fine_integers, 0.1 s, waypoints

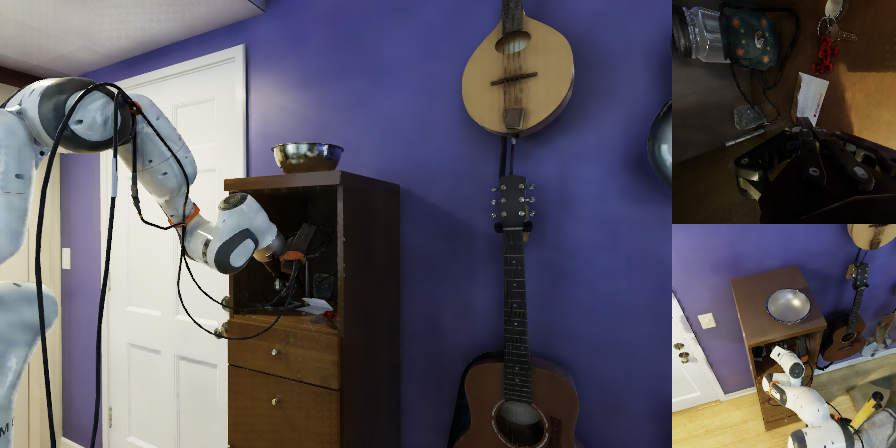R 688 -43 80, 75 6 -65, -65 -4 -76, 0. Camera -160 -713 253, 84 54 0, 54 -84 0
68760,-4265,7995,-17593,16444,-7466,0

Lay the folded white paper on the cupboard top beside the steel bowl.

69481,-4277,7595,-17628,16515,-7477,2600
